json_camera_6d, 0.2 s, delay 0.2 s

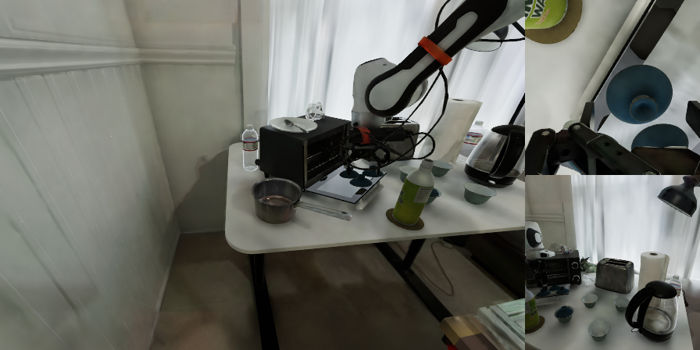R 341 -2 730, 14 90 42, -96 1 29, 83. Camera 433, 1 -88 -48
{"arm": {"position": [0.341, -0.002, 0.730], "rotation": [-0.253, 0.440, -0.862, -0.958, 0.013, 0.288], "gripper": 0.083}}

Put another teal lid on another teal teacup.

{"arm": {"position": [0.340, -0.001, 0.731], "rotation": [-0.253, 0.437, -0.863, -0.958, 0.012, 0.287], "gripper": 0.084}}
